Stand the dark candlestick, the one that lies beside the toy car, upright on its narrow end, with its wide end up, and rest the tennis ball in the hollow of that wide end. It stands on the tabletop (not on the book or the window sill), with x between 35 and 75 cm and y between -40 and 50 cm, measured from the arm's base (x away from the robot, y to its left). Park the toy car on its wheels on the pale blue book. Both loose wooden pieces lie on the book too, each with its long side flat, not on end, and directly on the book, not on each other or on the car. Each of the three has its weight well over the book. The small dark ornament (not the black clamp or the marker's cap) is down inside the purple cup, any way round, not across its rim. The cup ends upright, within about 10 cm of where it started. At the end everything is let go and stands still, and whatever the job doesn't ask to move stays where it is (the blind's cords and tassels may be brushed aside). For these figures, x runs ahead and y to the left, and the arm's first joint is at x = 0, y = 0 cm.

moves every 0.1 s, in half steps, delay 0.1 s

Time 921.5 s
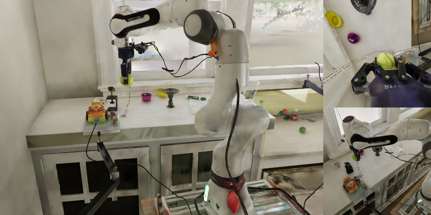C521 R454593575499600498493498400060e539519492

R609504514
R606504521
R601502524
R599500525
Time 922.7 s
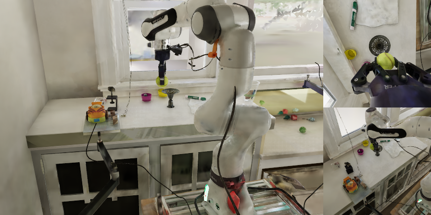C521 R497598587500600498492498400060e546514481

R535506505
R532506505
R528502505
R523500503
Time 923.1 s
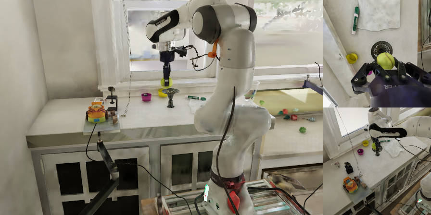C521 R503600589501600498492498400060e547514480

R517498502
R516498500
R516498500
R516498500
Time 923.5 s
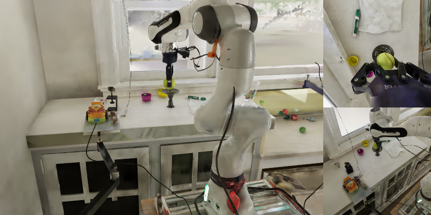C521 R506601590501600498492498400060e547514480

R512494500
R504492500
R501490497
R498490497
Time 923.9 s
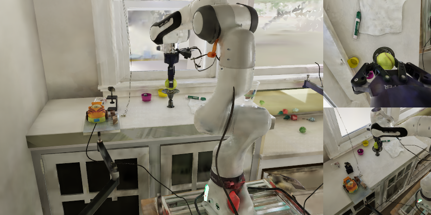C521 R508602590501600498492498400060e548514480

R498490497
R498490497
R498492497
R501494497
hold
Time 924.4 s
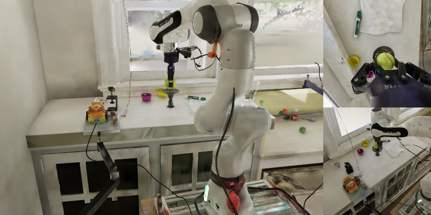C521 R507601590500600500493500400060e547514479

hold
hold
hold
hold
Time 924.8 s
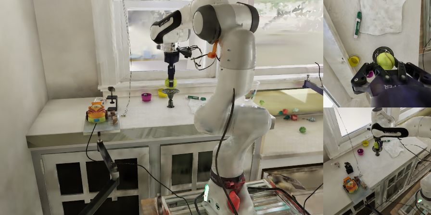C521 R508600590500600500493500400060e547514478

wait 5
R498512501
R498520501
R498526501
R498526501
R498526501
R497524502
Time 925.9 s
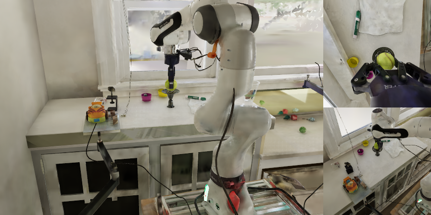C521 R508603589500600500493500400060e547514478

R497520502
R497516502
R497514502
R497512502
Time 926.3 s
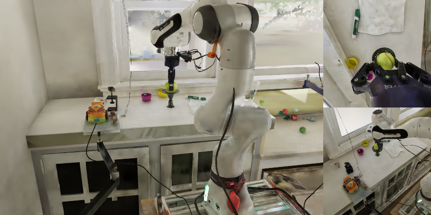C521 R508606589499600500493500400060e547514479

R497510502
R497508502
R497508502
R497506502499500498528
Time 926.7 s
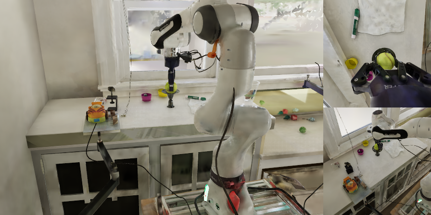C521 R508606589499600500493500400060e547514479

R497506502499500498528
R497504502499500498528
R499500503499500498520
R499498503501500497511
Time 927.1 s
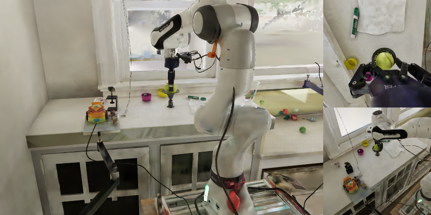C521 R508607589499600500493500400081e548514479

R500498504
R502498503
R502498503
R502498503
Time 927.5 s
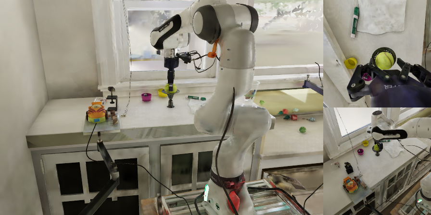C521 R507607589499600500494500400088e547514480

hold
hold
hold
hold
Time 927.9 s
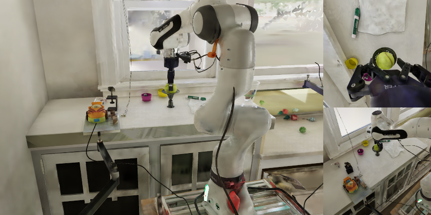C521 R507607590500600500493500400088e547514480

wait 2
R501472497
R501446497
R503414496
R503394494
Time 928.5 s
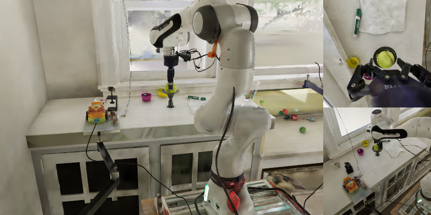C521 R507604591500600501493501400088e547514480

R506380490
R507376487
R506412485
R503448485
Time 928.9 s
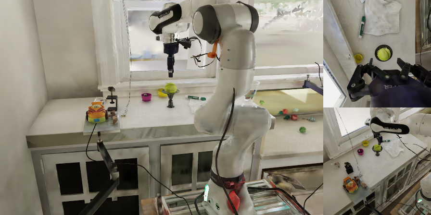C521 R507588592501600501493501400088e547514478

R501480486
R501496486
R504498486
R503498489
